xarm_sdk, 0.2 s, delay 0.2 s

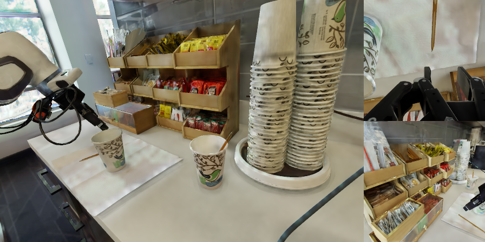R 447 108 100, 46 -12 -88, 26 97 0, 42. Camera 213 -511 335, 66 64 -39, 66 -74 -11
arm.set_servo_cartesian([446.9, 108.3, 100.4, -179.9, 28.4, 165.0])
arm.set_gripper_position(406)

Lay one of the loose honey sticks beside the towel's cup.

arm.set_servo_cartesian([423.5, 131.9, 162.8, -179.5, 27.9, 165.7])
arm.set_gripper_position(507)
